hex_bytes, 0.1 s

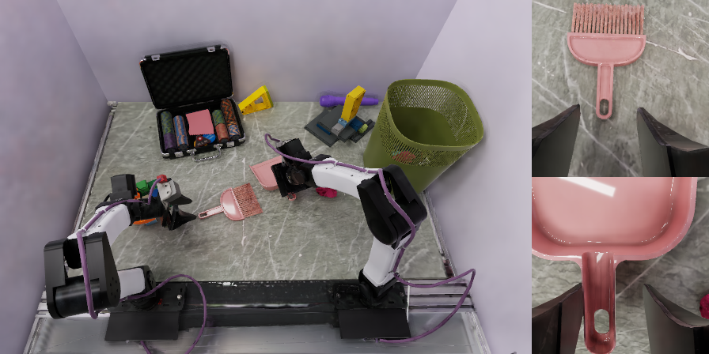R 100 908 515, -19 87 45, 92 1 38, 53. L -199 854 413, 87 34 35, 38 -1 -92, 52. Camera 947, 2 85 52, 100 -3 0

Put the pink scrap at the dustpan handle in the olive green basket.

83881175380F7EE7E665E800800800800800800674
